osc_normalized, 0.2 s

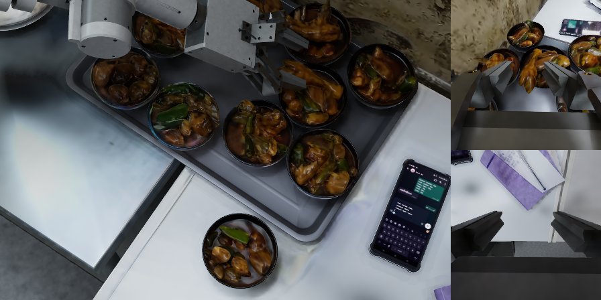R 406 -474 178, 3 1 -100, 0 -100 -1, 74. L 702 12 92, 41 -58 -70, -88 -47 -12, 50. Camera 236 -162 1043, 29 19 -94, 55 -84 0

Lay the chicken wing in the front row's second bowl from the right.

[0.000, 0.000, 0.000, 0.000, 0.000, 0.000, -1.00, -0.001, -0.001, -0.010, 0.000, 0.000, 0.000, -0.41]
